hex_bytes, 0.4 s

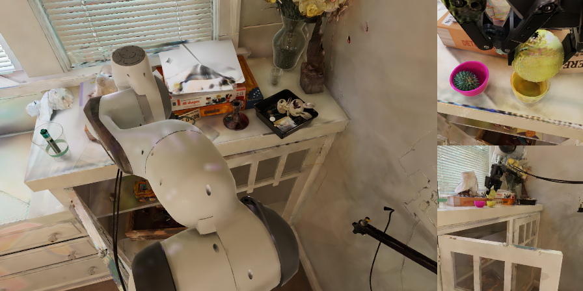R -236 667 603, -14 96 26, 90 2 43, 59. Camera 747, 0 78 63, 100 0 0

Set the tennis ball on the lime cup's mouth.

7CE7EE896800800800C88
